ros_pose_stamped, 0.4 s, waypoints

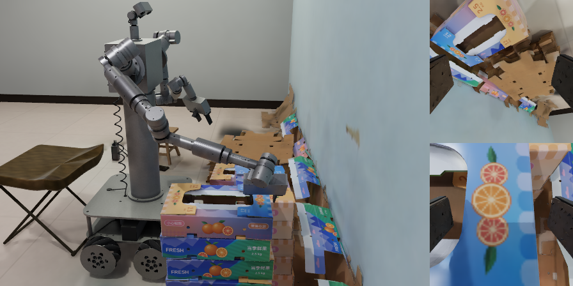R 555 -498 579, -2 62 -79, 100 4 1, 77. L 242 261 647, 31 40 -86, -79 62 0, 78. Camera 504 -1775 1261, -9 93 -34, 99 10 0
right_pose: {position: {x: 0.5553, y: -0.4984, z: 0.5795}, orientation: {x: -0.654, y: -0.682, z: -0.229, w: 0.234}}
right_gripper: {position: 0.0774}
left_pose: {position: {x: 0.2420, y: 0.2611, z: 0.6473}, orientation: {x: -0.422, y: 0.868, z: 0.113, w: 0.236}}
left_gripper: {position: 0.0780}

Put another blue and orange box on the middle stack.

right_pose: {position: {x: 0.5559, y: -0.5129, z: 0.5969}, orientation: {x: -0.654, y: -0.682, z: -0.229, w: 0.234}}
right_gripper: {position: 0.0780}
